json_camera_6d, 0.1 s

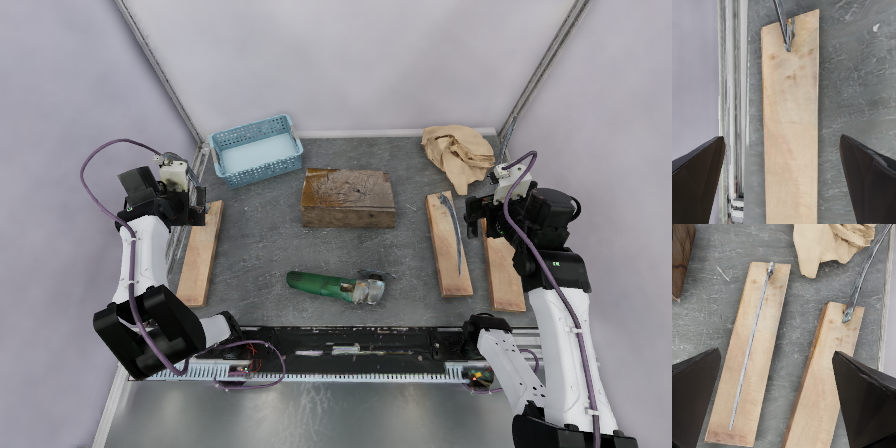R 349 -30 703, -4 -53 85, 96 -25 -11, 86. L -406 -28 816, -13 -22 97, 99 5 14, 86. Camera 855, -3 -49 -87
{"right": {"position": [0.349, -0.030, 0.703], "rotation": [-0.271, -0.809, -0.522, 0.962, -0.252, -0.108], "gripper": 0.086}, "left": {"position": [-0.406, -0.028, 0.816], "rotation": [0.084, -0.973, -0.213, 0.988, 0.054, 0.143], "gripper": 0.086}}

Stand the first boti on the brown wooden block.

{"right": {"position": [0.349, -0.030, 0.703], "rotation": [-0.271, -0.808, -0.523, 0.962, -0.252, -0.108], "gripper": 0.086}, "left": {"position": [-0.412, -0.031, 0.842], "rotation": [0.182, -0.918, -0.351, 0.962, 0.092, 0.256], "gripper": 0.086}}
